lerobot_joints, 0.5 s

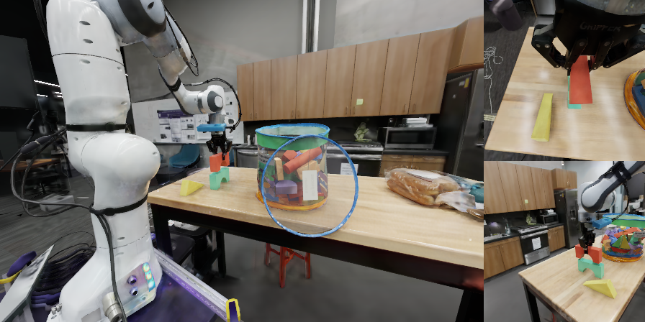R joints 3 -3 11 -127 0 125 -1, 508 121 140, -1 0 -100, 25 -97 0, 37. Camera -163 -468 308, 81 55 -21, 55 -83 -4
{"j1.pos": 2.8, "j2.pos": -2.8, "j3.pos": 10.7, "j4.pos": -126.9, "j5.pos": 0.2, "j6.pos": 125.3, "j7.pos": -0.9, "grip.pos": 42}

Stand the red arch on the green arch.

{"j1.pos": 2.8, "j2.pos": -1.3, "j3.pos": 10.7, "j4.pos": -127.4, "j5.pos": -0.3, "j6.pos": 127.4, "j7.pos": -0.4, "grip.pos": 0}
